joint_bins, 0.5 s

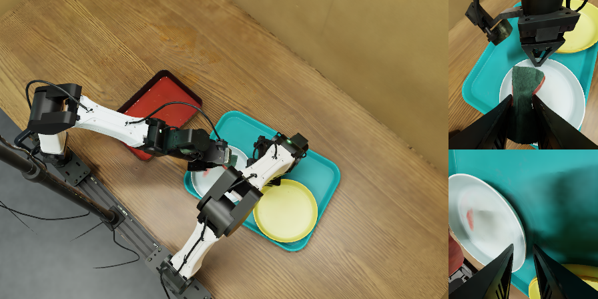R joints 1 127 89 -68 -17 -40, 350 -197 27, -24 28 -93, 60 -71 -37, 27. L joints -50 106 61 -4 -5 5, 313 -99 87, 48 -45 -75, -77 -62 -11, 32. Camera 67 -370 1301, 22 22 -95, 70 -71 0

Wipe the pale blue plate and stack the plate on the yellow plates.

128 128 127 130 129 129 0 136 140 130 134 143 150 0
